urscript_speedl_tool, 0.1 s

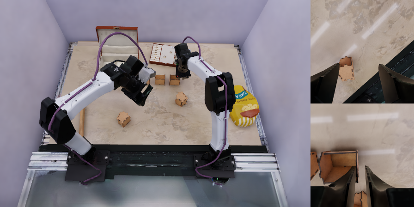R 165 904 649, 5 90 44, 100 -3 -6, 16. L -66 787 441, 38 90 22, 70 -13 -70, 69. Camera 960, 2 88 47, 100 -2 0

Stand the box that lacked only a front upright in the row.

speedl(in_tool([0.038, 0.004, -0.090, 0.00, 0.00, 0.00]), a=5) # right
rq_move(208) # right
speedl(in_tool([-0.165, -0.053, 0.026, 0.19, -0.34, -0.08]), a=5) # left
rq_move(51) # left
